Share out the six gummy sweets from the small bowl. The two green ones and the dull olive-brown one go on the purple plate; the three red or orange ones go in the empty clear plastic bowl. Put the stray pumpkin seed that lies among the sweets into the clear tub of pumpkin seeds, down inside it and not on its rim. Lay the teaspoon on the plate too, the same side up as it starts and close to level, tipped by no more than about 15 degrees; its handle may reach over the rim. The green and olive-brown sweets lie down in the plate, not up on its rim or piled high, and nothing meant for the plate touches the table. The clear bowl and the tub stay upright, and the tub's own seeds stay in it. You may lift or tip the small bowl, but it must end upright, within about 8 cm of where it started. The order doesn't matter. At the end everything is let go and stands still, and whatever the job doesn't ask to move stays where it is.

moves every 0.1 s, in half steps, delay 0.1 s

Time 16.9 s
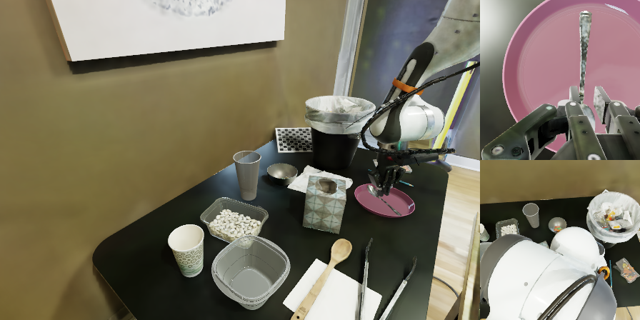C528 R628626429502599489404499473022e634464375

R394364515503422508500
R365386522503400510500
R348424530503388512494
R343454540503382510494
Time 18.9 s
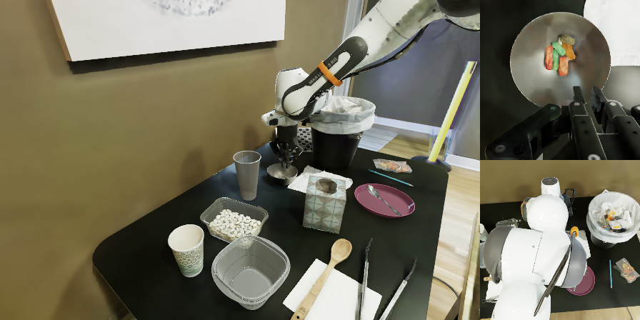C528 R545612455502600499580498440016e615483384

R468534499500492504500
R468530497502492504500
R470528495502492504500
R470526495502492504500
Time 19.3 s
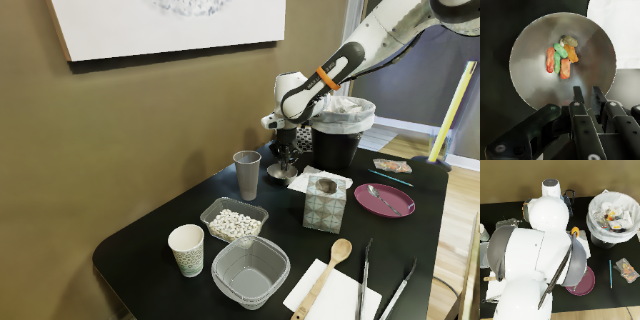C528 R544615456502600499581497441016e615486386

R470524495502492504500
R470522497502492504500
R470522497502494504500
R470522497501494506500
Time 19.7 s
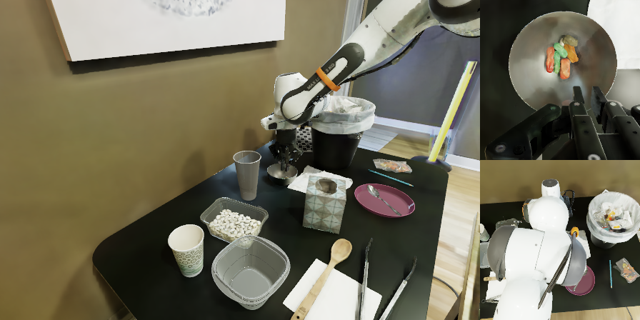C528 R544615456503600499581497441016e614486386

R474520497502494504500
R482516500
R492508501
R498500504
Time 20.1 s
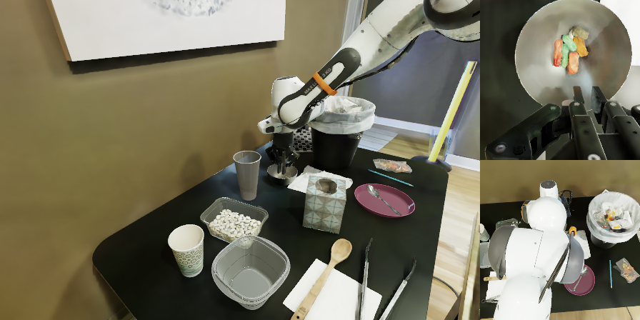C528 R541618455501600499583498444016e613488386

R502496502
R502494500
R502496498
R501496494
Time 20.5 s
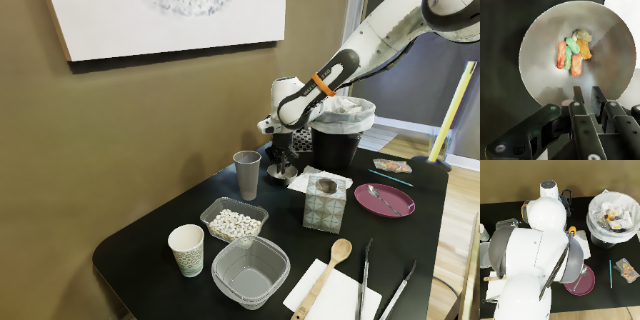C528 R540618456501600500583499444016e612489386

R503498494
R502498496
R502498496
R502498496
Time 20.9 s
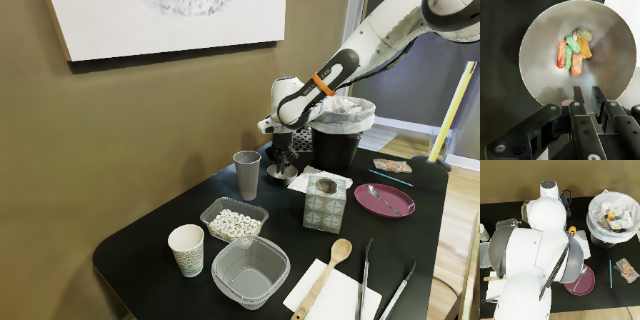C528 R540618456501600499582499443016e612489386

R502498496
R506510503498502500500
R507524509
R508542515498504502500
R508560521496506502500
R502566520498504504500
R496564520
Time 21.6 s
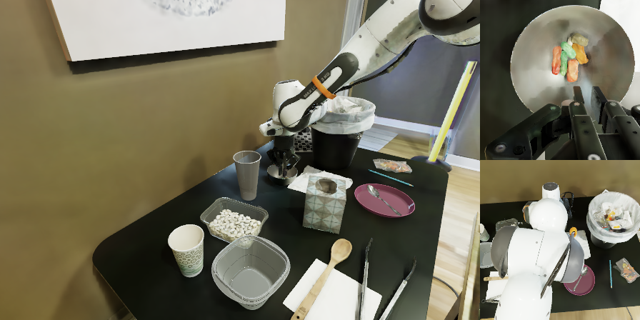C528 R543622456501600498581498442016e612491387

R490554517
R489542513
R489532513
R491526513
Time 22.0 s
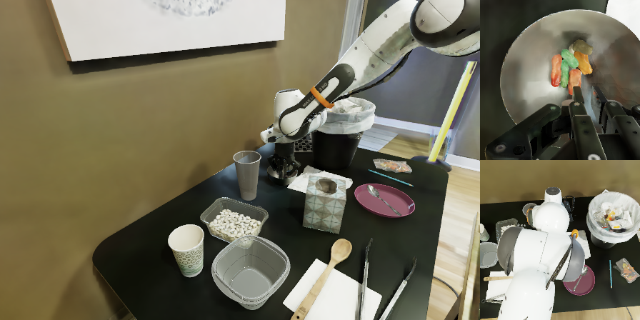C528 R543629457500600497581498441016e612496389

R491522511
R493520511
R493518511
R493516511
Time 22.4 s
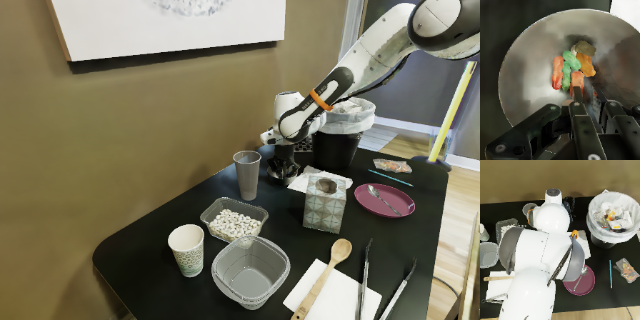C528 R543631457500600497581498441016e611497390

R493514511
R493514509
R493512509
R495512508
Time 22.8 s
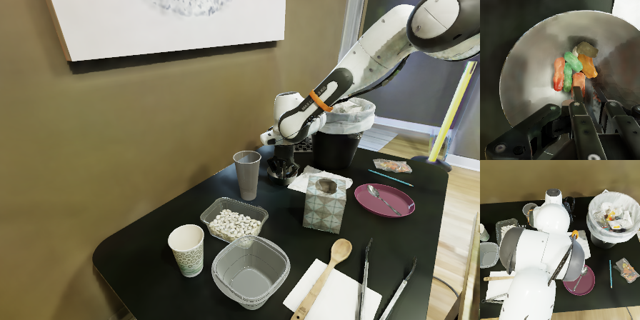C528 R542632458499600497581499441016e611498390

R495508506
R498506504
hold
hold
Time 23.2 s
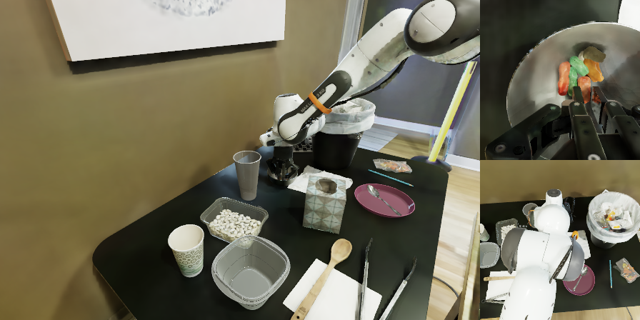C528 R542633458499600498581499441016e611499391

hold
R502498498500500498494
R502498498500502498494
hold
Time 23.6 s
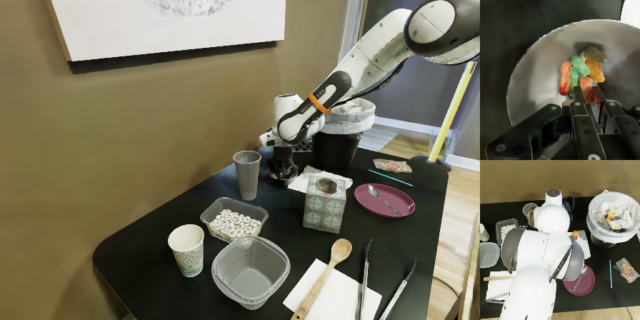C528 R541633459499600498581499442013e611500391

hold
hold
hold
hold
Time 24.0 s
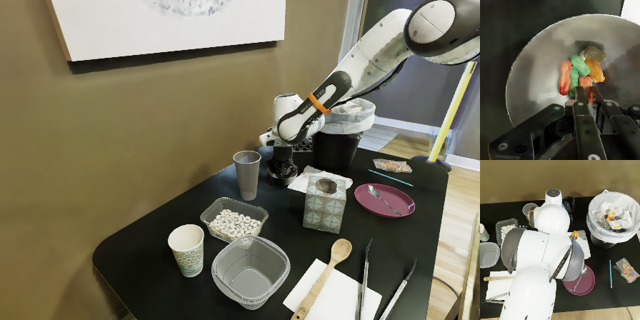C528 R541633459499600498581499442010e611500391

hold
hold
hold
hold
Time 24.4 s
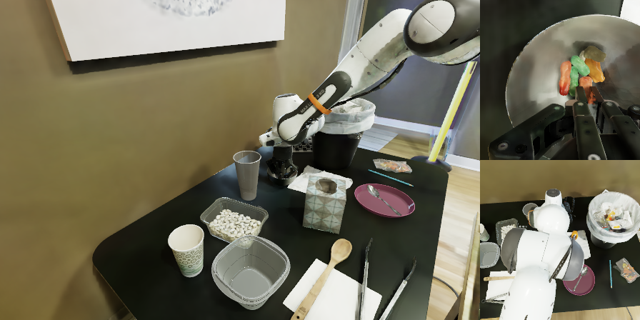C528 R541633459500600498581499441010e611500391

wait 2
R502500498
R502500498498500500489
R502500498498500500489
R502500498498500500490
hold
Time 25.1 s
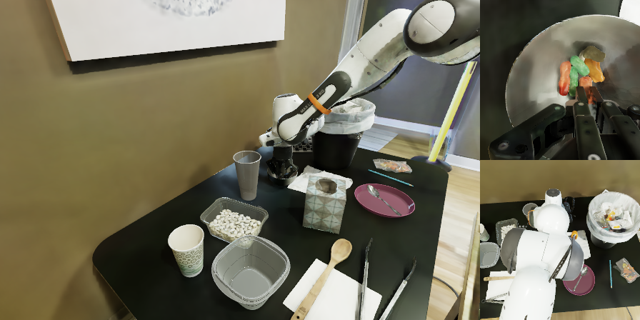C528 R542633459500600498581499441010e611500391

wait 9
R498488500
R498476500
R495472508
R488470515
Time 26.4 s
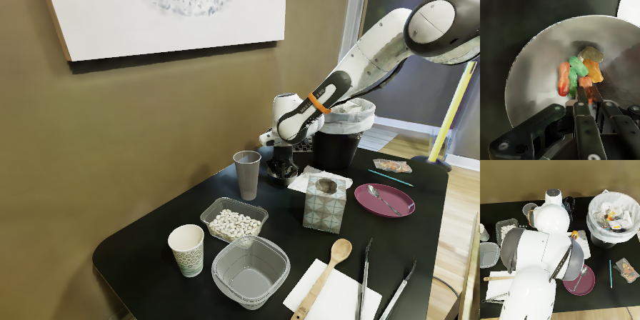C528 R542633459501600498581498441010e611500391

R486476517
R482484516
R485494512
R485502508
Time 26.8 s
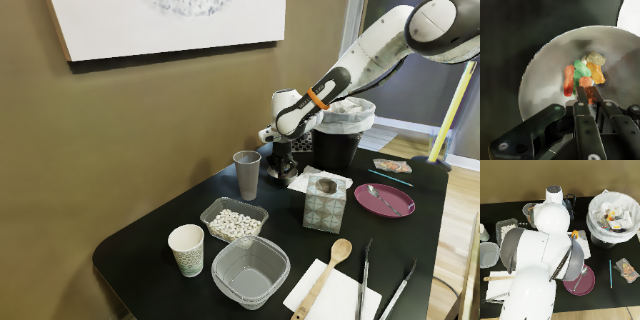C528 R542629461501600498580498440010e611499391

R485508506
R483512504
R484512502
R486512503
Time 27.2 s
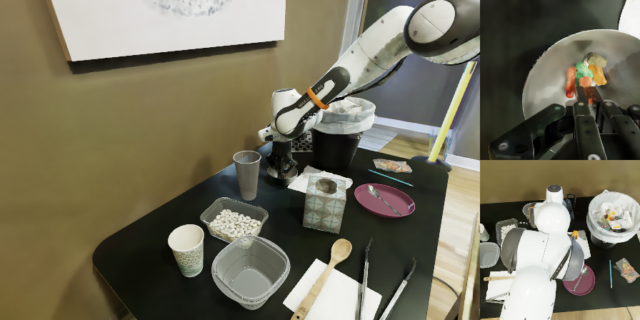C528 R542630462501600498580498440010e611500391

R486508503
R486506503
R485504505
R486504503
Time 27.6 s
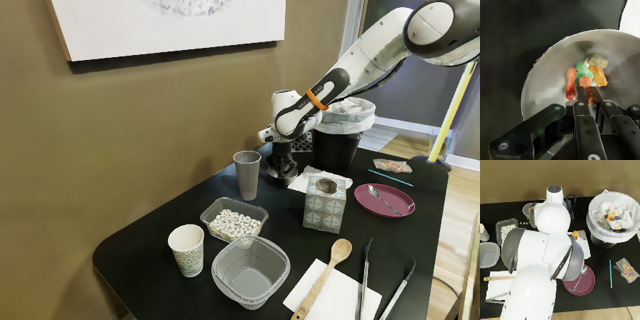C528 R541630462501600498580498440010e611501391

R486504503
R490504501
R494502501
hold
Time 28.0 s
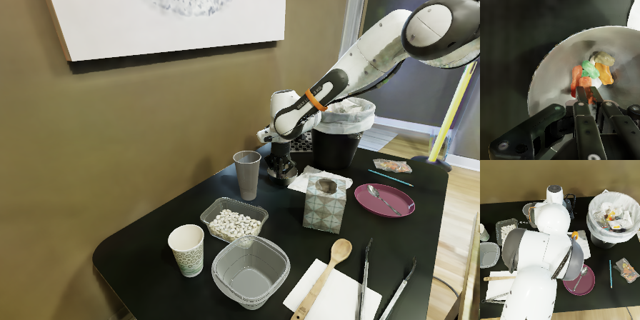C528 R540631462500600497581498441010e610502391

hold
hold
hold
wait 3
R502500500502500500514
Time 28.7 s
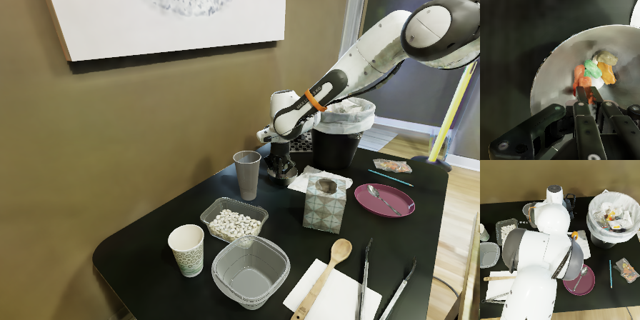C528 R539631462500600497581499441010e610502391

R502500500502500500509
R502500500502500500509
hold
hold
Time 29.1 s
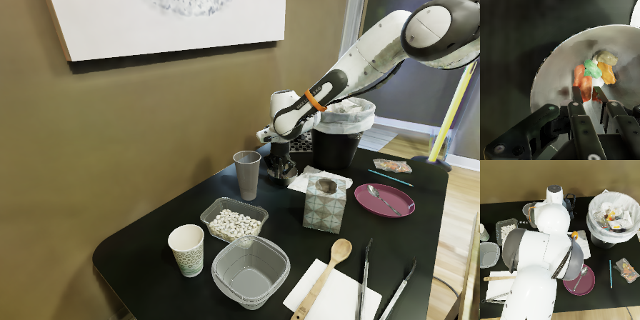C528 R539631462500600497581499441018e610502391

hold
hold
hold
hold
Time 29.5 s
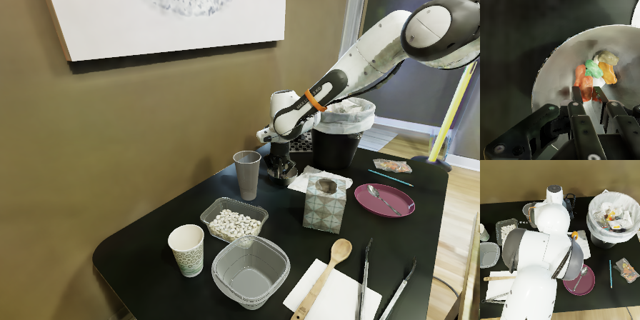C528 R539631462499600498581499441018e610502391

R504500498
R504498498
R502498498
R502496498
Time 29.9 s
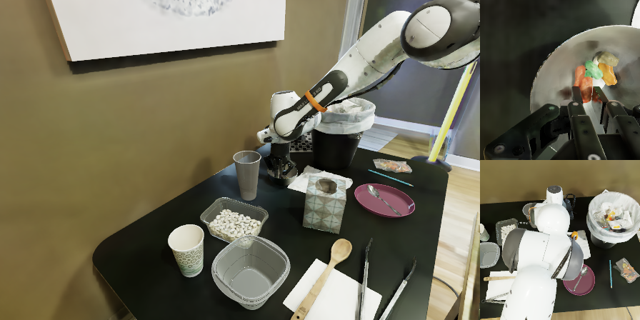C528 R539631462499600498581499441018e610502391

R502496498
R502496500
R502496500
R502496500
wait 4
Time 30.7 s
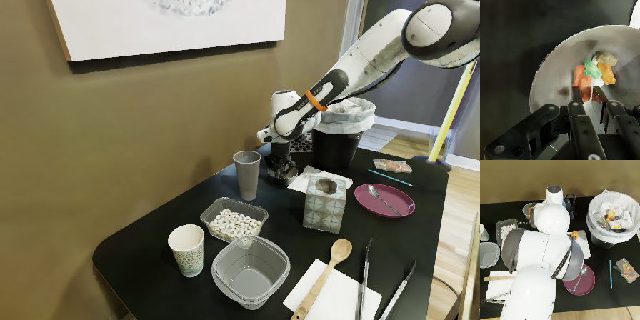C528 R540631462499600498581499441018e610501391

hold
R500504500
R500508500
R500510500
R500514502
R498512502
R498510504
R496510504500500500481
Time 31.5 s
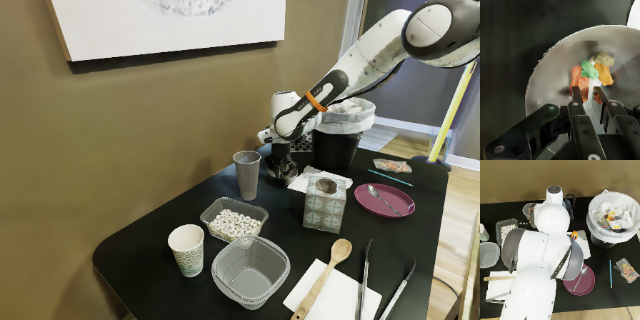C528 R540631462500600498581499441018e610501391

R496510504500500500481
R496510504500500500484
R496508504500500500495
R496508504
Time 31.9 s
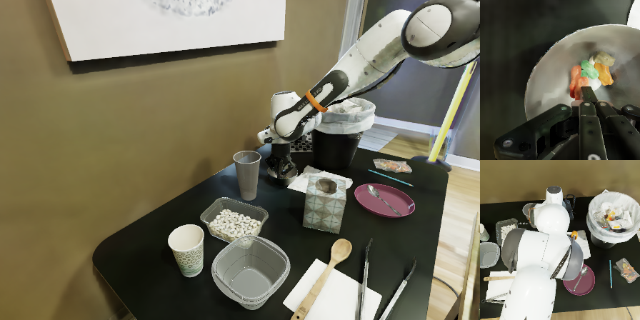C528 R540632461500600498581499441000e610501391

R495508506
R495508506
R495506506
R496506504
R498506502
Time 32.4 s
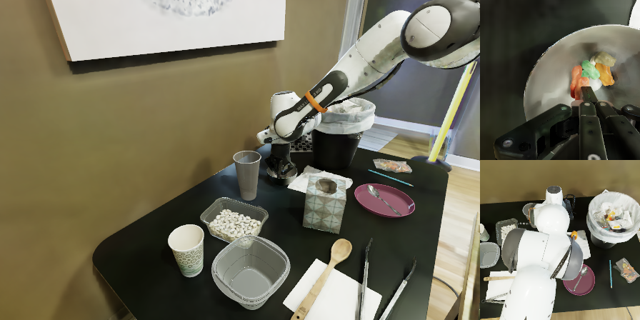C528 R540632462500600498581499441000e610502391

R500506500
R500506500
R500506498
R502506498
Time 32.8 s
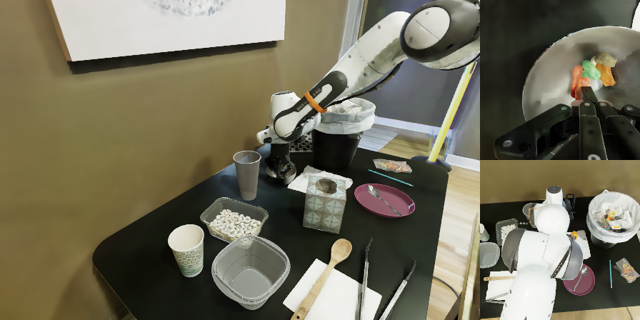C528 R539632462500600499581499441000e610502391

R502506496
R502506496
R502506496
R502506496
R502506496
R502506496
R502506496
R502506496
R502506496
R502506496
R502496496
R502486496
R501464490502502502523
R498444484504504504523
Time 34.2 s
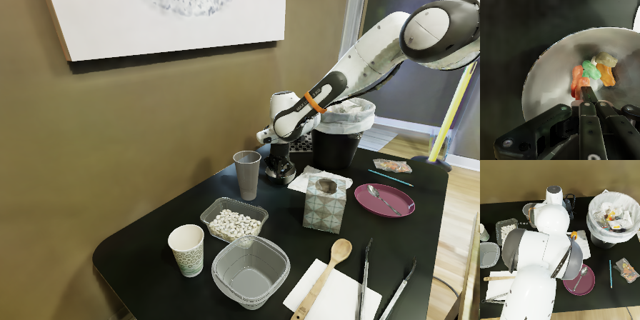C528 R539632463500600499581500441003e610502391

R495436475507506507520
R494430465509506509510
R498436458509506509500
R505442456509506507500
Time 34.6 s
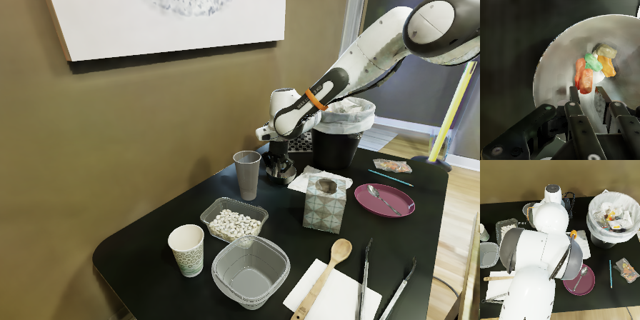C528 R536628463496600502579504439023e610499390

R508450461508504505500
R512454465506502505500
R515458471
R517462476
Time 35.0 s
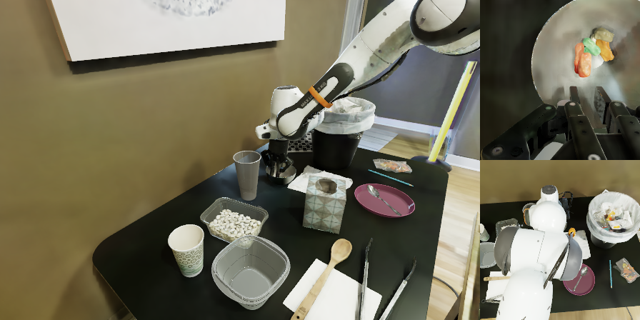C528 R535625459493600505577508437023e611494388

R516464480504502502500
R516466482
R516468482
R518468484
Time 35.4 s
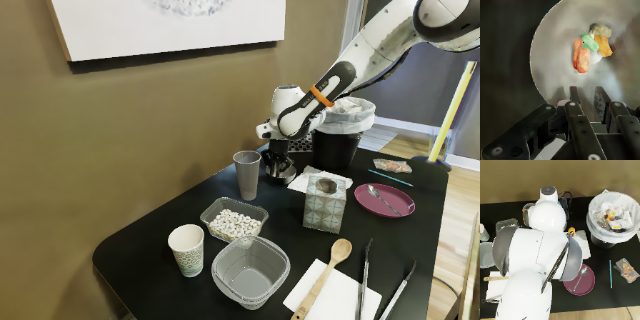C528 R535624458492600506577510437023e611493388

R518468486
R518472486
R518480486
R516492484
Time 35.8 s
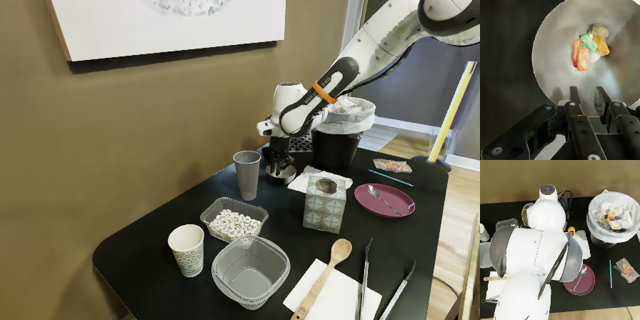C528 R535620458492599508577511437023e612490387

R509502487
R503508490
R498508498
R496506502
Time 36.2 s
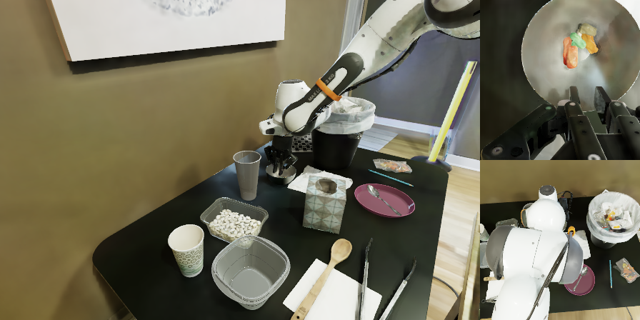C528 R537619456492599507577510437023e613487385

R495504506
R495502506
R495502506
R495502506
R495502506
R495502506
R495502506
R495504506
R496504504
R496506502
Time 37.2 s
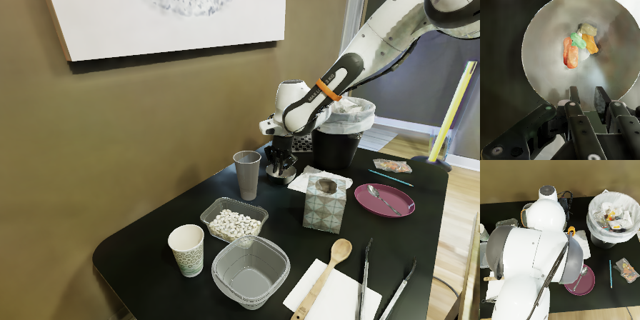C528 R537619457492599507577511437023e613487386

R498504500
hold
hold
hold
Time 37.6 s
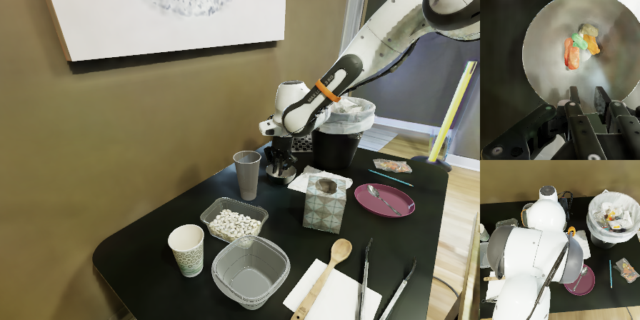C528 R537620457492599507577511437023e613488386

hold
R503508508498500500495
R508518519498500500495
R513534532
R520546542498498502500
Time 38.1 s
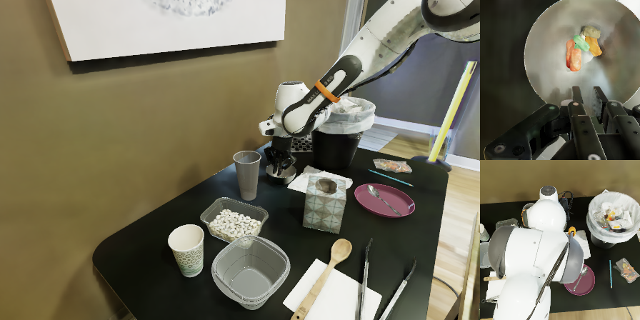C528 R537621458492599507576511436018e613489387

R516550538
R511550531
R500542518
R495534512
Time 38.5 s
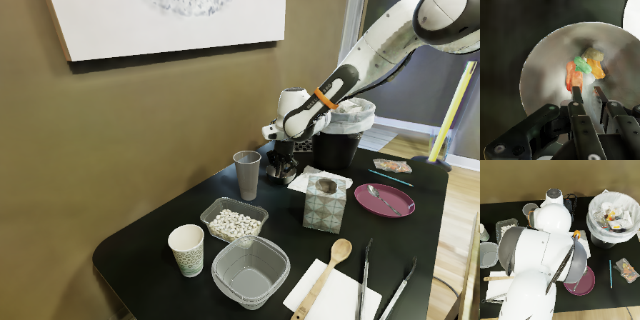C528 R540628462492599506576510436018e613495390

R493524509
R493518507
R493514507
R493510505
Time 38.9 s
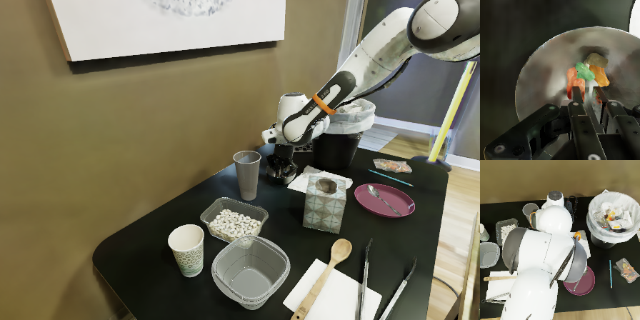C528 R540632463491599505576510436018e613498391

R493508505
R495508506
R496508504
R498508504
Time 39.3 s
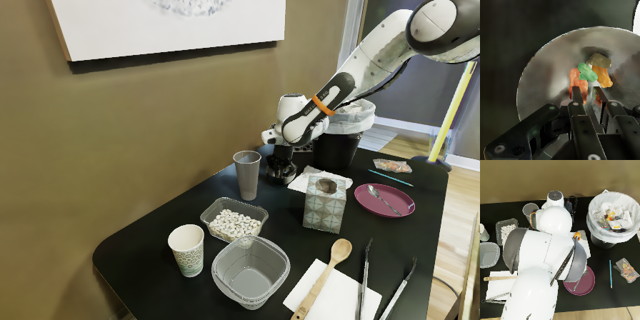C528 R539632463491599505576510436018e612499391

R498506504
R498504504
R498502504
R498502504
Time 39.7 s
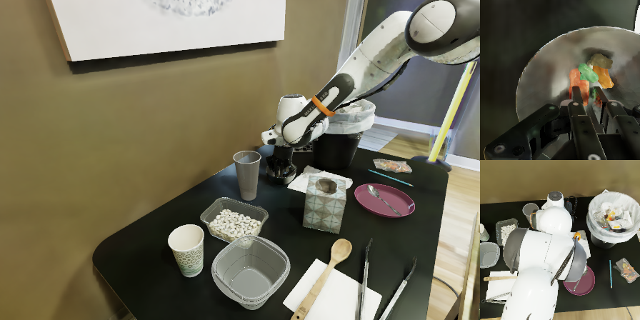C528 R539633463491599505576510436018e612500392

hold
hold
hold
hold
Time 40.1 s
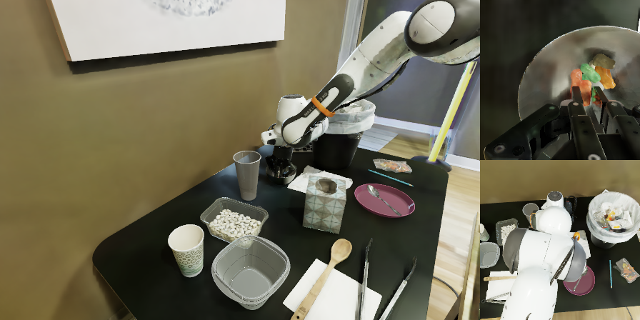C528 R539633464491599506577511437018e612500391

hold
hold
R502502500500500500482
R502502500500500500482
R502502500500500500484
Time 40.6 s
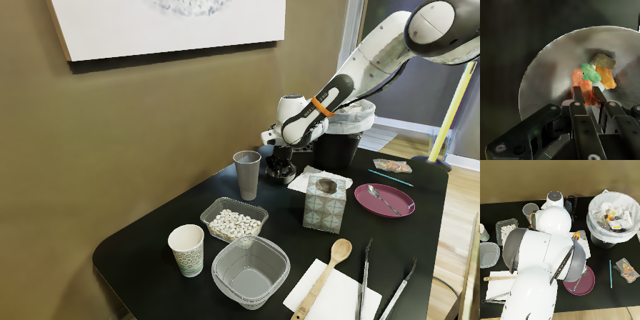C528 R539633464491599507577511437009e612500391

R502502498500500498491
R502502498500500498491
R502502498500500500491
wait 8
R502490498
R504480496
R505446490
R506412485
R499388472
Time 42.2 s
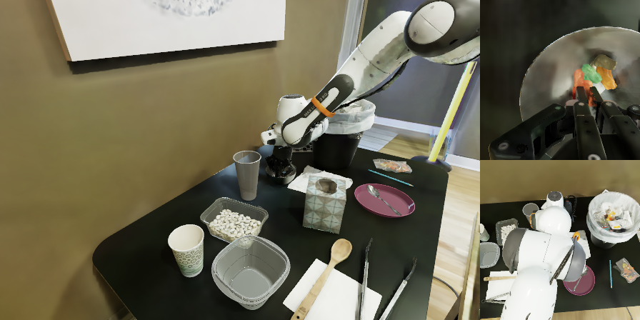C528 R539632464491599507577512437009e612499391

R494372457
R495388449
R500410446494502497491
R505438454494502497491
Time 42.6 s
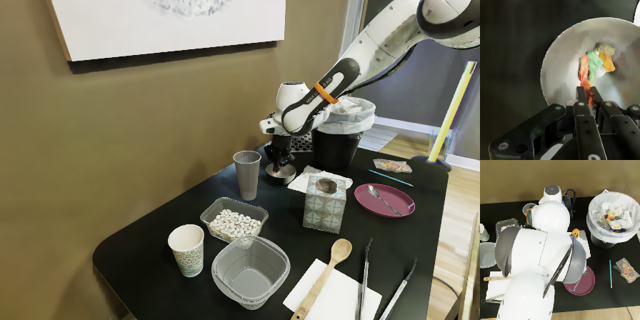C528 R536620463490599509578514438009e613491388

R510458463492504497491
R509470469492504497491
R509474475494504497491
R506472477494504497491
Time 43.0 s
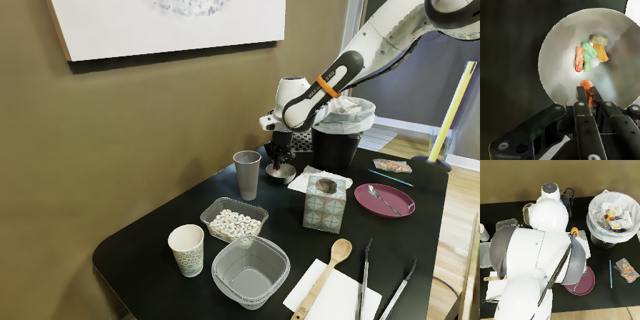C528 R537617461490599509578513438009e614487386

R504470478494502497491
R504472480
R502478484
R503488490
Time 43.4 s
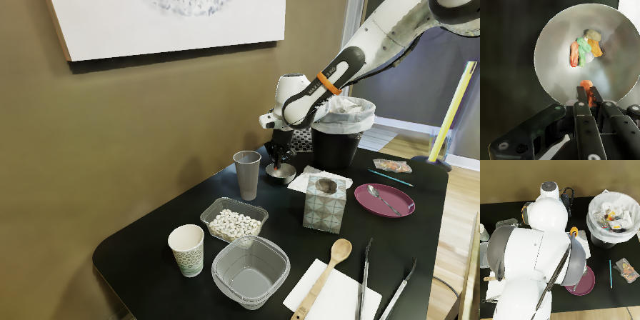C528 R537614459491599507577511438009e614486385

R502498496
R502504500
R500506502
R498506504
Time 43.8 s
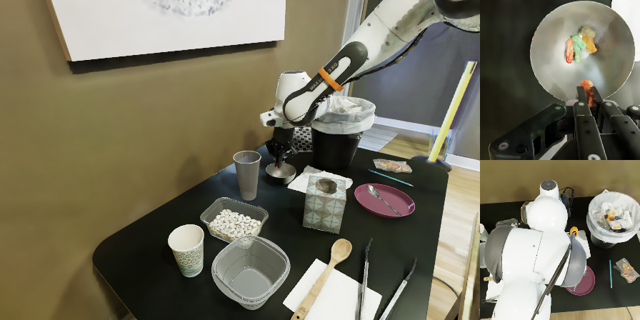C528 R538613458492599506577510437009e615484385

R494504503
R494504503
R493504505
R495504506
R495504506
R495504506
R495490506
R496474504
R493434493500502502491
R492396481
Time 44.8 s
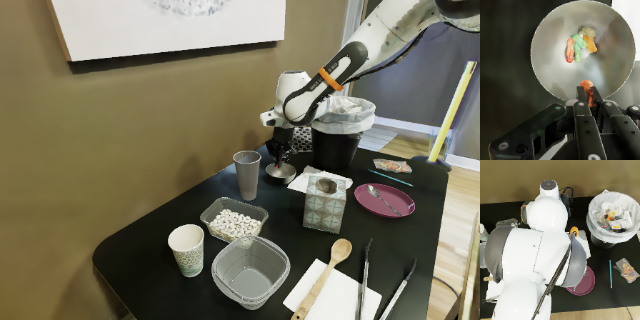C528 R537612458491599506577511437009e615483384

R488370438498506498491
R487362396496508496491
R484394345497514494491
R484430311495516491491
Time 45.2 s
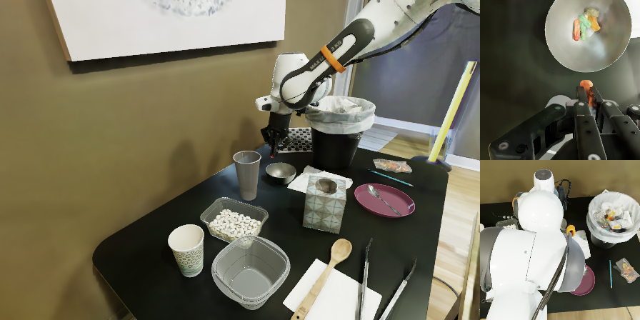C528 R530594449489599505575512435009e617474377

R486464293495518489491
R488484290495520489491
R489490298497520490491
R488488306499520492491
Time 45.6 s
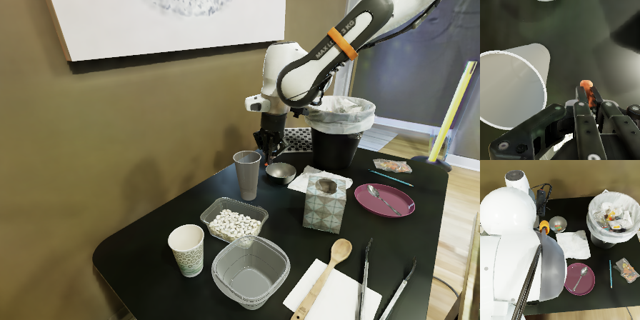C528 R524591423493600502570507429009e615466367

R486486311501522494491
R483486313500522496491
R479486315500522496491
R477486317500522498491
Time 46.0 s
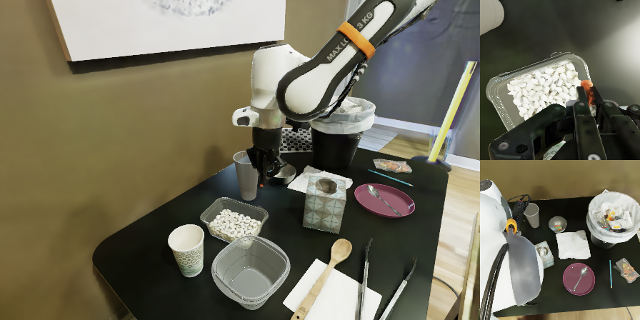C528 R518591393497600500564502423009e613461357

R475490320500520498491
R474496322500520496491
R479524339500520496491
R481550353502518496491
